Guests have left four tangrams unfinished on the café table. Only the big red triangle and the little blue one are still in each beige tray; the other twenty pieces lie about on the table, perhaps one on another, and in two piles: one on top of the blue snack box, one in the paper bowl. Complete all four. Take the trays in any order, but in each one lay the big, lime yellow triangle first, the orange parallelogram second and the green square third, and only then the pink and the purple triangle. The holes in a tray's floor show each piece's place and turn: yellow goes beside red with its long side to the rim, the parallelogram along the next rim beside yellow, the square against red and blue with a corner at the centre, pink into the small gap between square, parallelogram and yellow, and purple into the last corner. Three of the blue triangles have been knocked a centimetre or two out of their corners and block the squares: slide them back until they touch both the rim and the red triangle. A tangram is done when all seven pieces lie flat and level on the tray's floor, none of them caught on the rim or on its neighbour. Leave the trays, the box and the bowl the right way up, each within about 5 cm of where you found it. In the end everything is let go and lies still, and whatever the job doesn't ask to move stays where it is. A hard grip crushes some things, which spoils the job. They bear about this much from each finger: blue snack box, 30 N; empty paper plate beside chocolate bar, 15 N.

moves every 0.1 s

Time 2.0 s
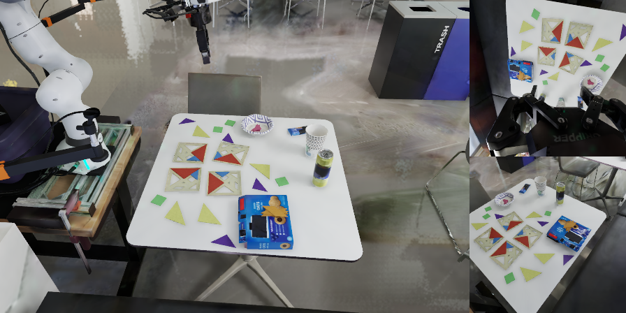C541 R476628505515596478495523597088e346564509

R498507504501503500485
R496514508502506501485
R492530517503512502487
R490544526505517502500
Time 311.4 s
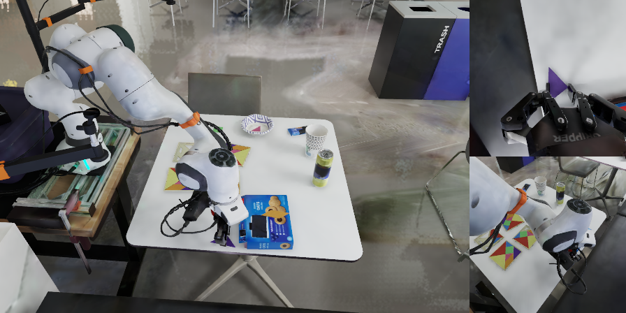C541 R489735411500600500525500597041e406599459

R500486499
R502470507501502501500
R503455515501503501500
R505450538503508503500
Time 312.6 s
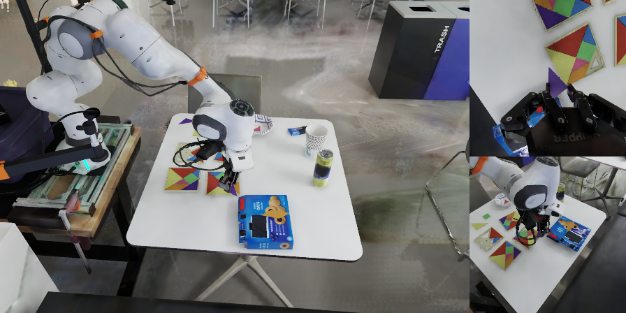C541 R493719457489599510552497585041e405586477

R508495580504519508500
R508501579503519508500
R508508578503519508500
R507521561503516507500
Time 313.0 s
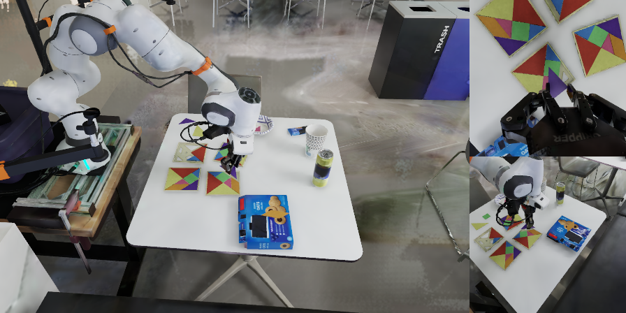C541 R495720481484598514565500576041e409586482

R507532545503512505500
R508534525502509503500
R510531511502507501500
R512520504502505500500
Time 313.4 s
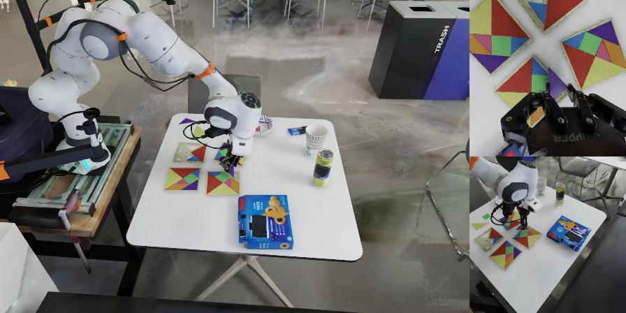C541 R493729489480597517569501572041e413590484

R513509502501503499500
R515502501
R516499501
R515499501
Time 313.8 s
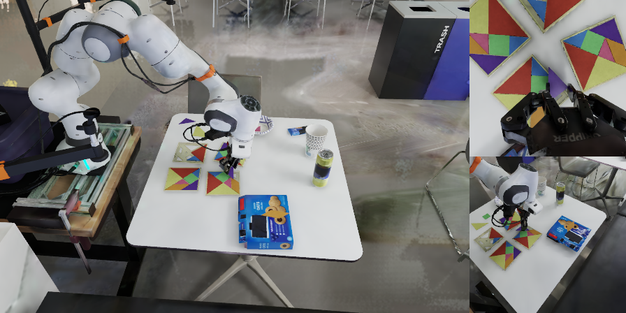C541 R493730489480597517569501572041e414591483

R515500501
R513501502
R509502503
R505503503
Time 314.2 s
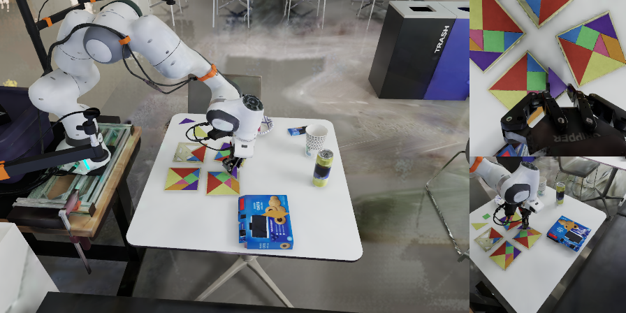C541 R496730489482597518570500571041e414592483

R502502501
hold
hold
R498498499
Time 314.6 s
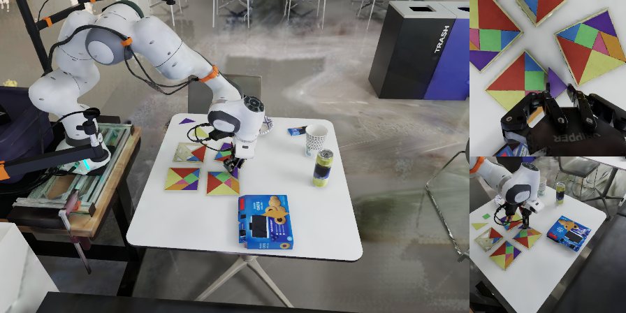C541 R497731489482597518571500571041e415593483

R498498500
R497498500
R497498500
R497498500
R497498500
R497498500
R498498500
R498498500
R499498500
R499498500
hold
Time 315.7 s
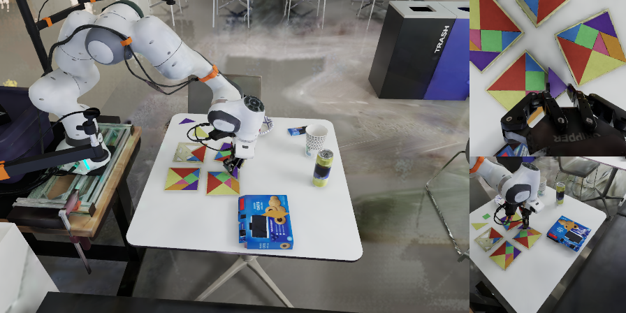C541 R497731489482597518571500571041e415593483

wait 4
R498502500
R499503500
R499503499
R500503498
R501503495
R502504493
R503504491
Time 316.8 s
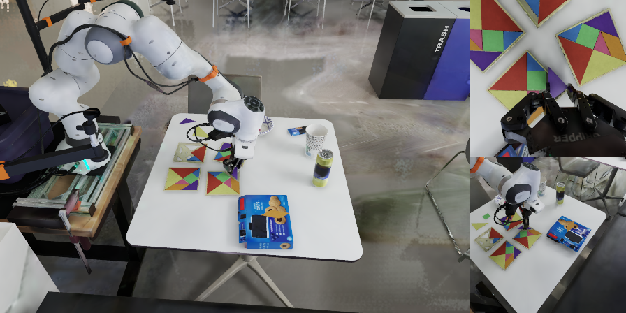C541 R496731488481597518571501570041e415593483

R505504491
R506504491
R507503491
R507503493
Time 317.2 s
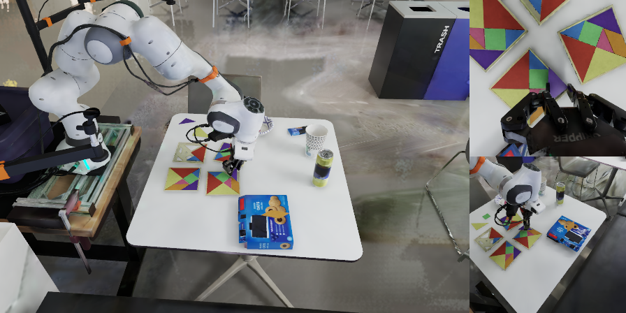C541 R496731487482597517572501570041e415593483

R507503495
R507504496
R506504496
R506504496
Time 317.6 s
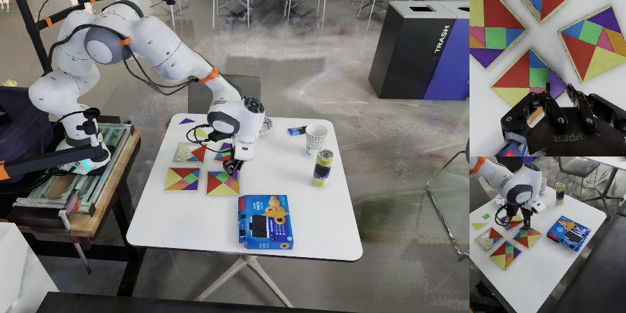C541 R497731486482597517571501570041e415593483

R506504497
R505505498
R503504499
R502503501
